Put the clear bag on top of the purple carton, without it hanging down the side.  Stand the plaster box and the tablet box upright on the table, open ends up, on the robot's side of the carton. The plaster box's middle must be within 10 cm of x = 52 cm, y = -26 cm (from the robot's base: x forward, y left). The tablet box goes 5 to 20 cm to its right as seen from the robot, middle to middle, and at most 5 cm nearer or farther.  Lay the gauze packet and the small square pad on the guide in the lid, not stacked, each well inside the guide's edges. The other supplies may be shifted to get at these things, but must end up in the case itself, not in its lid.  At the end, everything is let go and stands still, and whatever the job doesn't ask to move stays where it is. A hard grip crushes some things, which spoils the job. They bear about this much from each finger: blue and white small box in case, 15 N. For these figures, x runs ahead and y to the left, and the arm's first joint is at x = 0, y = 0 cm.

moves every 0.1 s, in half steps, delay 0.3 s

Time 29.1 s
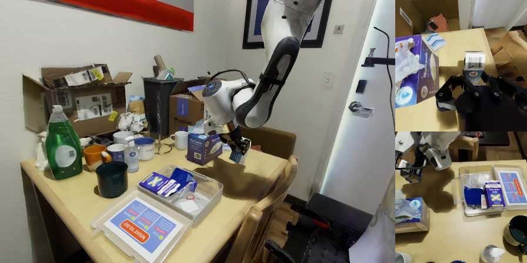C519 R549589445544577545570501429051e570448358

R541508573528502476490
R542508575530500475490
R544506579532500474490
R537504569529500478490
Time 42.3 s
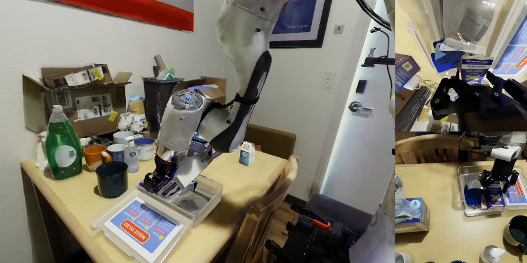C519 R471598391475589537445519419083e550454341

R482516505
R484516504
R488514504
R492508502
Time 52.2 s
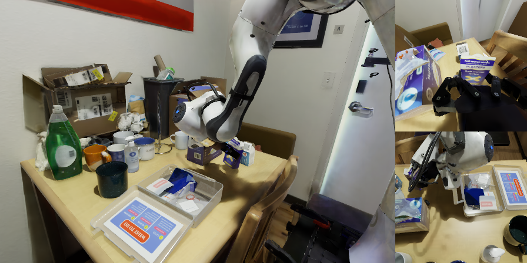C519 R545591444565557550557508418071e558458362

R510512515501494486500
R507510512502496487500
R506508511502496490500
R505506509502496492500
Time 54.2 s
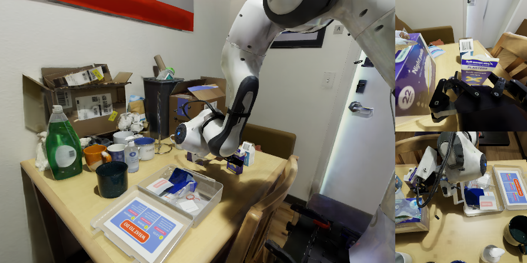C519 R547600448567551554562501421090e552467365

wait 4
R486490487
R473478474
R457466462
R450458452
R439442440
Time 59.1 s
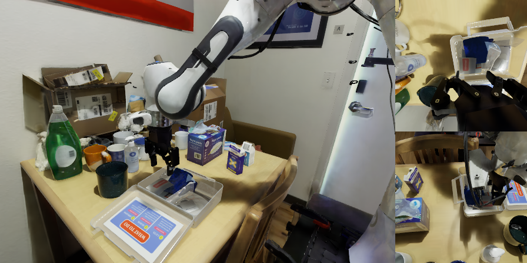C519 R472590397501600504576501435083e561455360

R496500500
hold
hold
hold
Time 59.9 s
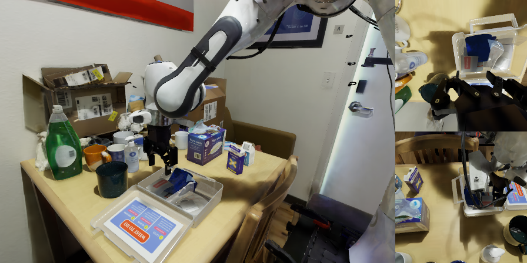C519 R471590397499600501577502436083e560456361

R503552505
R503560510
R502556512
R500548513504494500500
R500542513506494499500
R499536512506496499500
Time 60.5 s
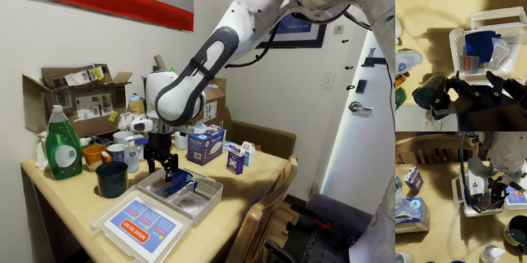C519 R471597396498600499578501437083e559459363

R499532512508496498500
R499522512508496498500
R498520510508498498500
R500520509507498496500
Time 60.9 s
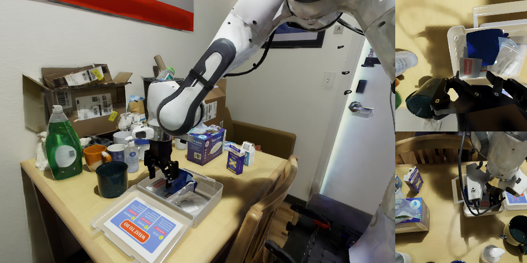C519 R471603397498600498578501438083e557462365

R500520509507498496500
R500520509508498498500
R498518510508498498500
R500514509508500498500
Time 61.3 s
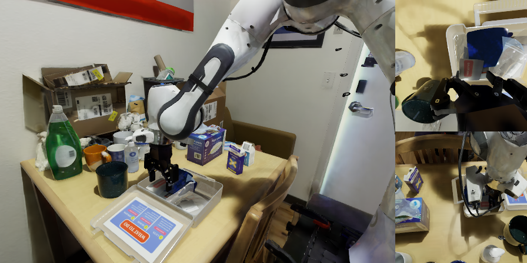C519 R471606397498600498579501438083e556464366

R500510509508500498500
R500506509508500498500
R500504509508500498500
R500502509507500496500
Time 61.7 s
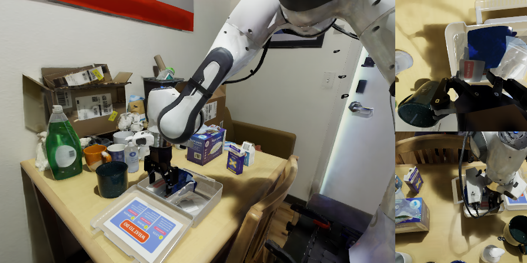C519 R471608397498600499579501438083e555465367

R500502509507500496500
R499502507505500497500
R501502506
R500502504
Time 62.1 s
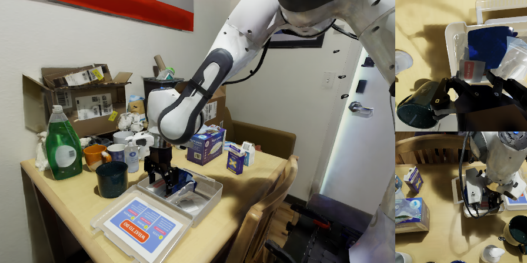C519 R471609397498600500579501439083e555465367

hold
hold
hold
hold
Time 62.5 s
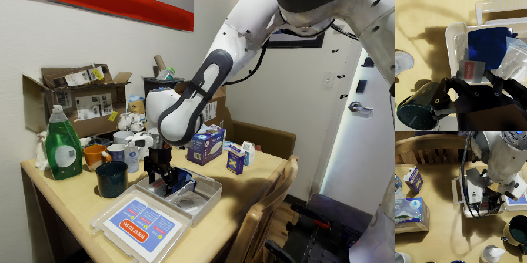C519 R471609398499600502579502439083e554465366

R502498499500500500467
R502498499500500500467
R504498498500500500471
R504500498500500500481
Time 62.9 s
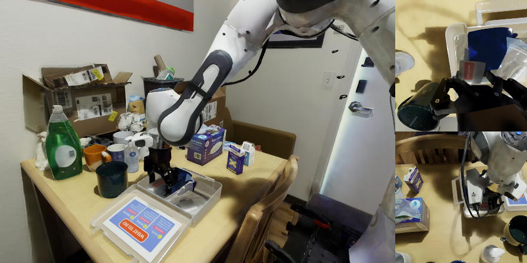C519 R471609398499600502579502439079e554466366

R506502494499500498490
R506502494499500498490
R506502494499500498490
R506502494
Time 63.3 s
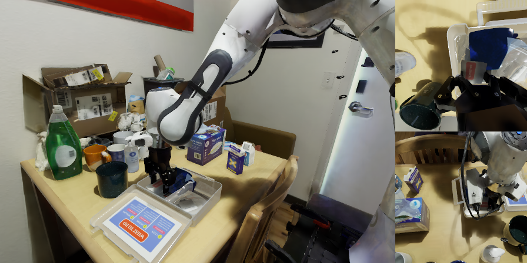C519 R471608399499600502579502439061e554465366

R506502494
R506502494
R506502494
R506502494
R506502494
R506502494
R504502495
R504502495
R504502495
R504502498
R504502498
R504502498
R504502498
R504502498
R504502498
R504502498
R504502498
R504502498
R504484498
R504466498
R503432494
R501400493
R486392473497500506490
R475398452494500510490
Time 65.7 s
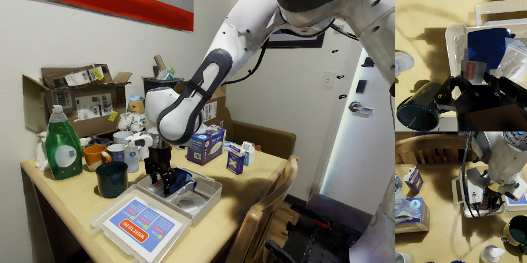C519 R472608398501600501579500439061e554465366

R470416439492498511490
R464442428490496510490
R461460423490496510490
R458470425490496510490
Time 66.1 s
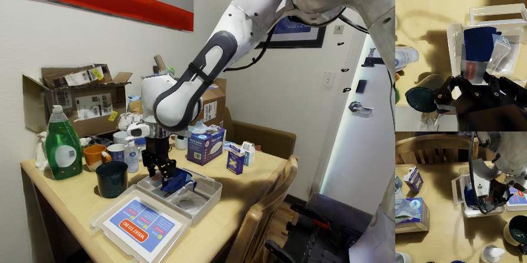C519 R470598393501600500580500440061e557459363

R456484426490498510490
R451496424490498512490
R448504428492500511490
R445514430492500511490
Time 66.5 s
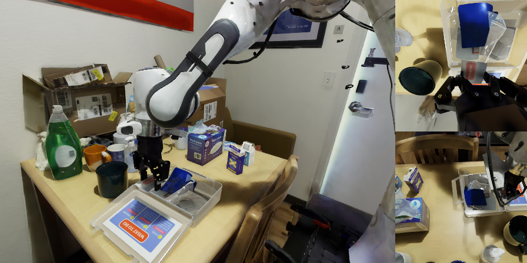C519 R466594379499600495582498442061e557457359

R443520440491500514490
R443522449491502514490
R447516465493502513490
R454516481495504512490
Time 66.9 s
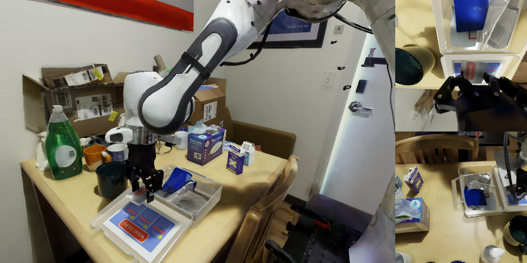C519 R463597366500600492583496444061e555458358

R455514497498504513490
R457514505498504513490
R458512511499504512490
R461510516499504512490
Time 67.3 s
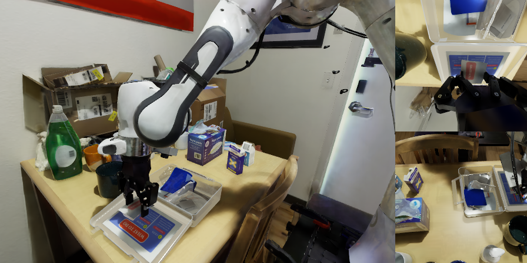C519 R461601360499599490583495445061e552461358

R460510519501502511490
R458508520501502511490
R458504520501502511490
R459504522501502511490
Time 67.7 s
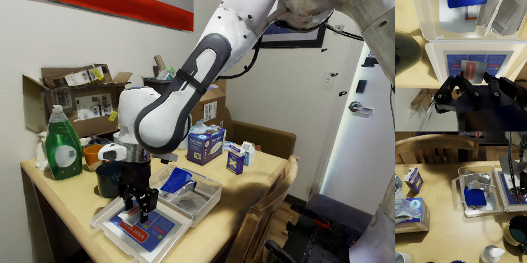C519 R462605359498599488583495445061e551462359

R461504521501502511490
R461504521501502511490
R461504521501502511520
R461504521503502510520
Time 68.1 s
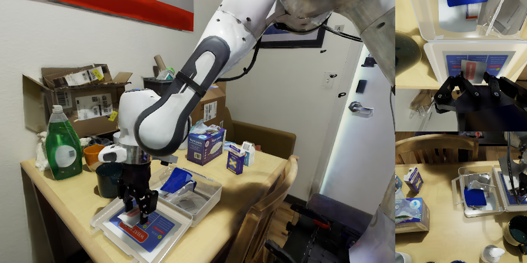C519 R461606359498599488583495444061e550463359

R461504521503502510519
R466500518502500508510
R476494510501500506500
R487492505
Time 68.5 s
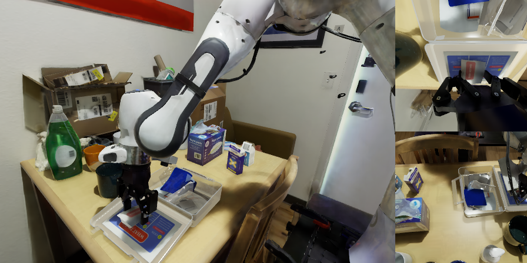C519 R460607361496599489582497444080e550464359

R496492502
R502494499
R504496498
R506496499
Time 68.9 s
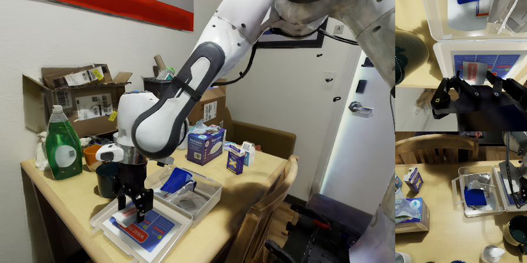C519 R456607362493599489582499443081e549466360

R506496499
R506496499
R506496499
R506496499
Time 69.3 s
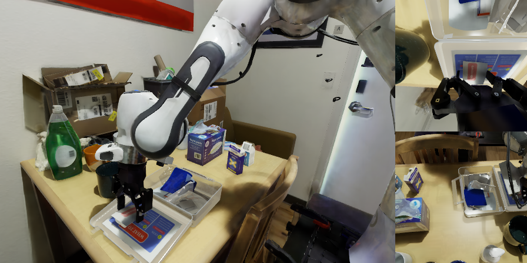C519 R456607362493599489583499444081e549466360

R506496499
R506496499
R506496499
R506496499
R506498499
R504498500
R504500498
hold
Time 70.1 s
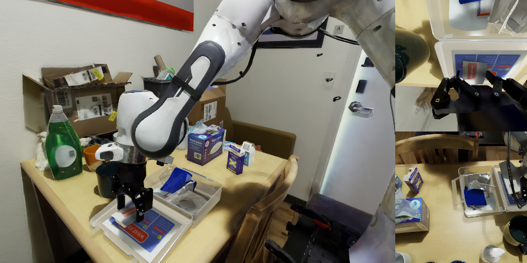C519 R456607362493599489583499444081e549465360

hold
R502470504
R502440508
R511408512500496500500
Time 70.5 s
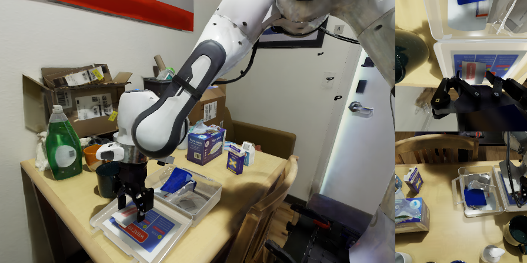C519 R457606362494599489583499444081e549465359

R522388516501490497500
R545408517504476498500
R561436517505462497500
R575466514505452497500
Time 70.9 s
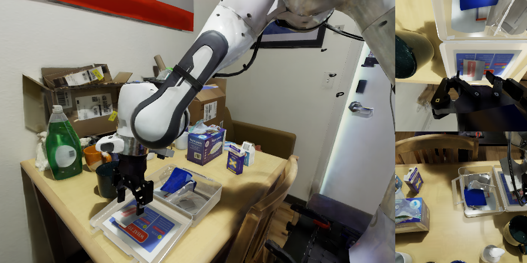C519 R456597364493599489583500445081e553460358

R580482514505448497500
R578488515505446497500
R576488519506444499500
R575488521509442500474
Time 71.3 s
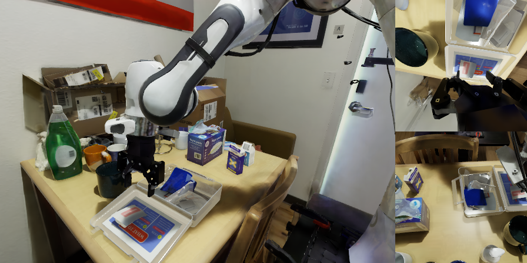C519 R463589366495599491592501460081e560453357

R576488523512442501474
R577492525512442501478
R575494526511442503488
R573498527511442503500
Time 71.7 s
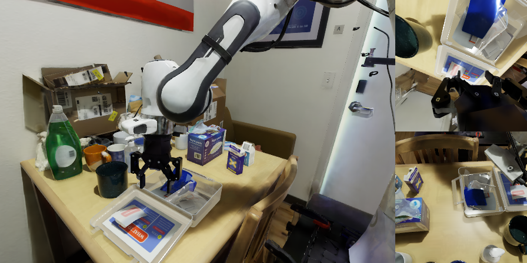C519 R476589369498600491599501489067e567449356

R571502528511444503500
R550500521509458504500
R541500517509464504500
R531498515507468505500
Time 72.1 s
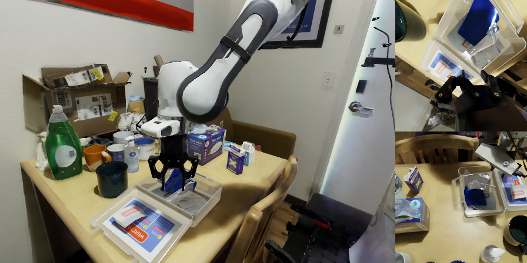C519 R487589372501600494599500514055e572446355

R528498515507468505500
R524498515507472505500
R514496513507478505500
R507494512506482503500
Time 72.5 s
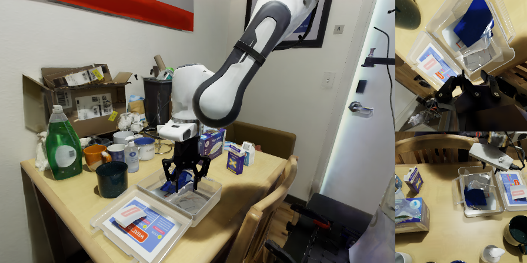C519 R496591375501600496595500531055e575444354

R503494510506484503500
R501494511506484503500
R504494512507484505500
R505496513506484506500
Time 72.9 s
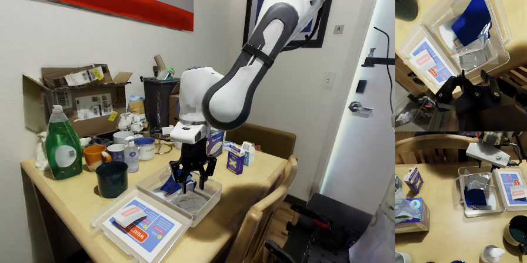C519 R500592376502600497591500541055e577443354

R502494512505486504500
R497494511505490504500
R489492508505492504500
R483492507505494504500
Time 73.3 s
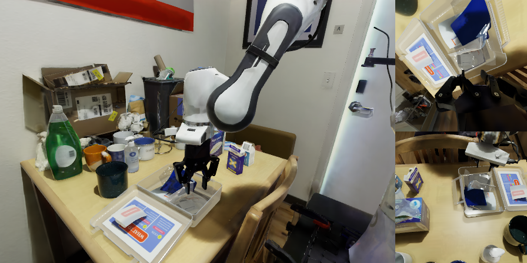C519 R503592377501600498589500546055e578442353

R482492505505494504500
R483492507505496504500
R485492506
R489494506
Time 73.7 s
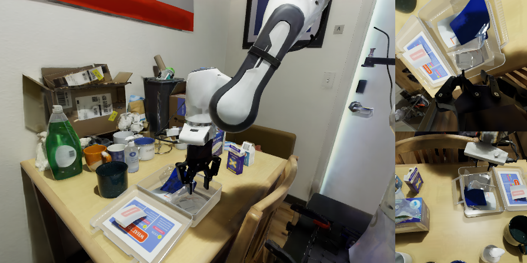C519 R504592377501600499588500548055e579442353

R493496504
R495498503
R496500500
R496500500
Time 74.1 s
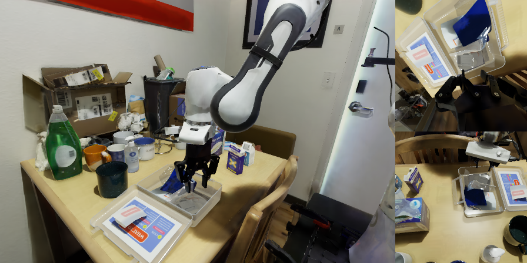C519 R502591378500600500587500550055e579442353

R496500500
hold
hold
hold
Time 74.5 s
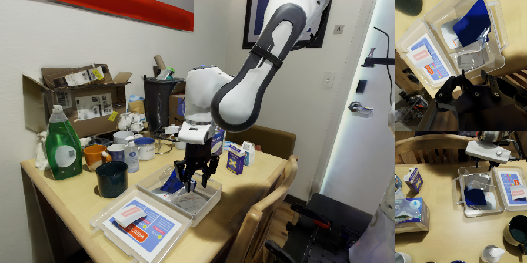C519 R502591378499600500587500549055e579442353

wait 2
R481512510
R459522522499496498500
R461550521
R469572514
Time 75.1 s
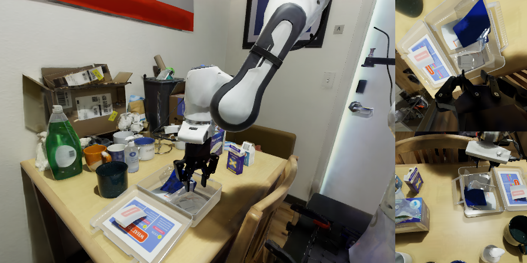C519 R501591378499600501587500549055e578443354

R484572504
R490570498
R490560498
R491546500
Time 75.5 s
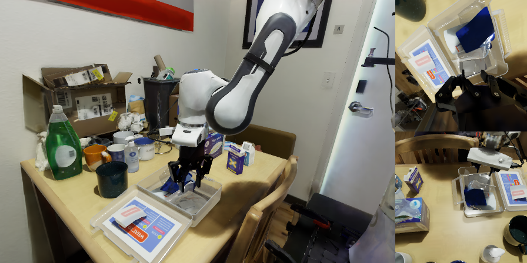C519 R498596381500600502586499550055e575446359

R491542500
R493536499
R494534501
R494528501
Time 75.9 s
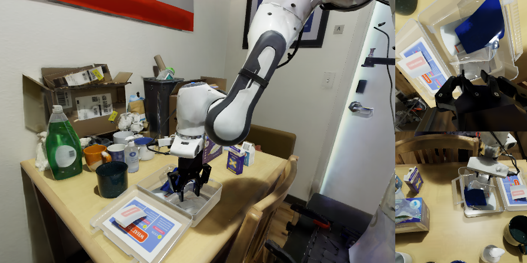C519 R497603381500600500586499550055e572450364

R496526500
R496526500
R496528500
R496526500
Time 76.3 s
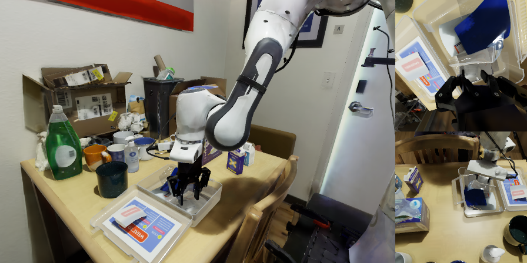C519 R497606381500600500586499550055e570453365

R495524498
R495520498
R496516500
R497514499
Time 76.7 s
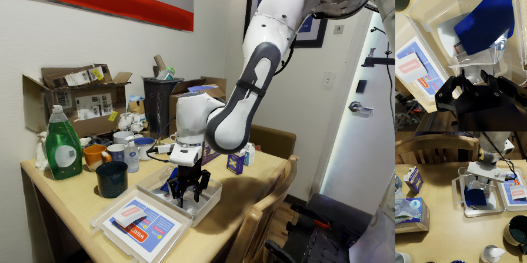C519 R497608381500600500587499550055e569454366

R497514499
R497514499
R497514499
R499514498
R499512498
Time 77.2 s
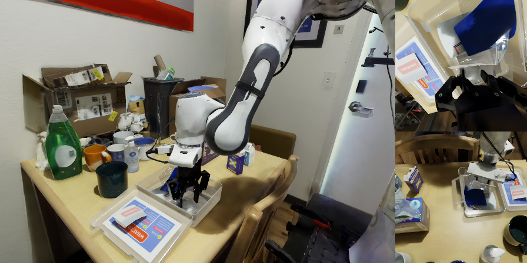C519 R497609381500600500587499550055e568454366

R499510498
R499508498
R499508498
R501508497
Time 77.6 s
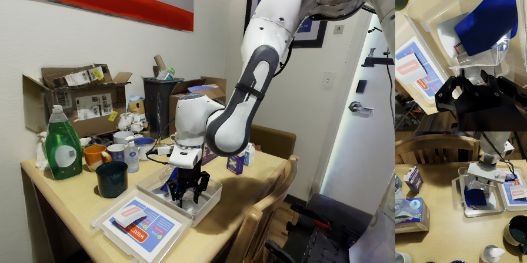C519 R497609381500600501586499550055e568455366

R501508497
R501508497
R501508497
R501508497
R501508497
R501508497
R501506497
R501502497
R501502497498500501485
R501502497498500501485
R500502496498500501489
R502504492498500501493
R502504492498500501493
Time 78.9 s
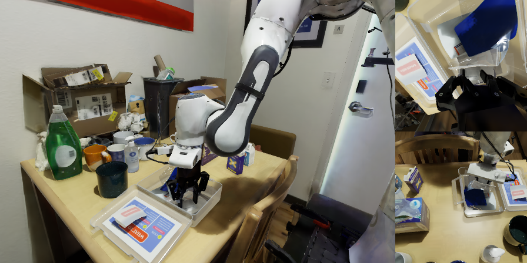C519 R496609381500600501586500550049e568455366

R502504492498500501493
R502506492
R502506492
R503506494
R503506494
R502506492
R502506492
R502506492
R502506492
R502506492
R502506492
R502506492
R502506492
R502506492
R502506492
R502506492
R502506492
R502506492
R502486492
R502468492
R500432491
R496398493497498499490
R488392477503486494490
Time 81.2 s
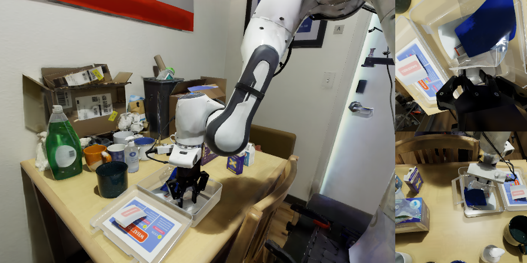C519 R496609382499600501586500550047e568454366

R482398462510472488490
R486422453511470487490
R477444440512468485490
R471460436512464485490
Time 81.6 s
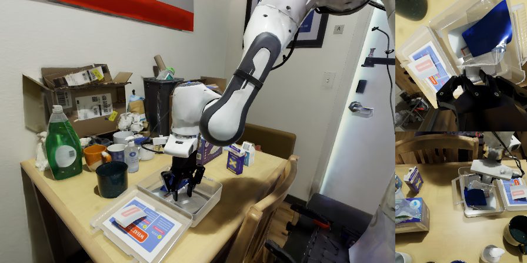C519 R491600380498600501585502552047e570451364

R474470446512468485490
R466486448513468486490
R461500448511468487490
R456512446511470487490
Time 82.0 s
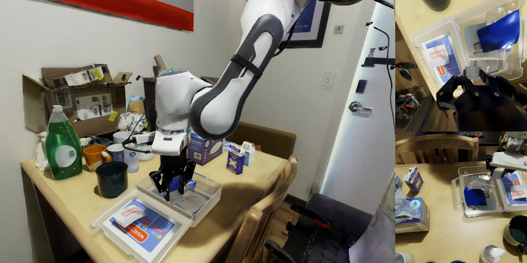C519 R485594369502600507575494565047e568449357

R454528447510474488490
R455536454510478490490
R460536462509484491490
R468528474507488492490
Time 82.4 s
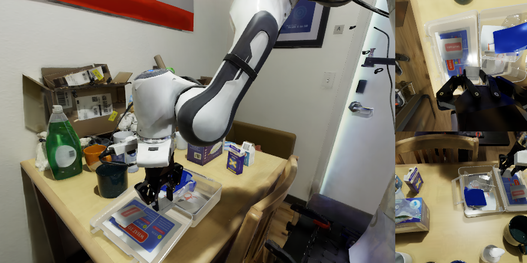C519 R479595361504599512565488575047e563450355

R480526488505492493490
R488522499506494494490
R494518506506496494490
R498514505504498495490
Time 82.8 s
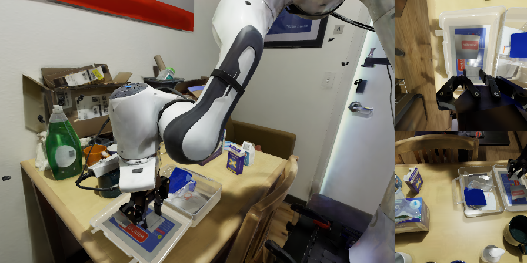C519 R472602353506599515557484581047e554457355

R498504505
R501500506
R502500508
R502502508
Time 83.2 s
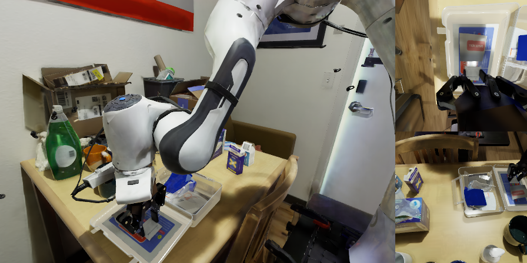C519 R472607353506599516555483582047e551460356

R502500508
R504502507
R504504507
R504504507
